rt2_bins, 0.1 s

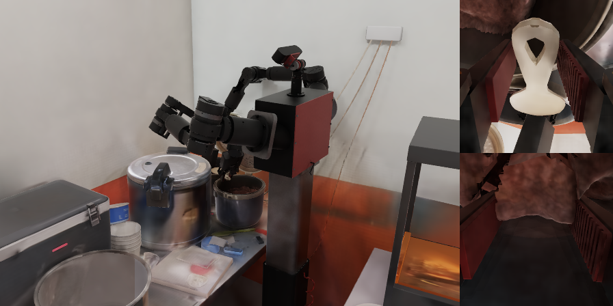R 573 -222 96, 10 19 -98, -97 25 -5, 48. L 344 -117 233, 47 -38 -80, 54 84 -9, 33. Camera -763 1386 1045, 55 -76 -34, -81 -59 0

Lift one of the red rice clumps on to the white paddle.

0 128 129 133 128 128 128 116 128 128 128 128 128 128 255
